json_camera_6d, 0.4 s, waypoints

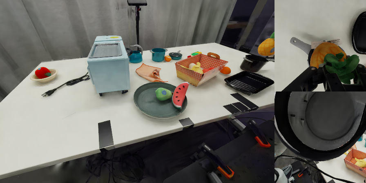R 791 -299 621, 9 85 52, -85 33 -40, 32. Camera 387, -3 -79 -62
{"arm": {"position": [0.791, -0.299, 0.621], "rotation": [0.514, 0.409, -0.754, -0.854, 0.331, -0.402], "gripper": 0.032}}

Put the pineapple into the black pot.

{"arm": {"position": [0.784, -0.300, 0.633], "rotation": [0.542, 0.425, -0.725, -0.839, 0.321, -0.439], "gripper": 0.000}}
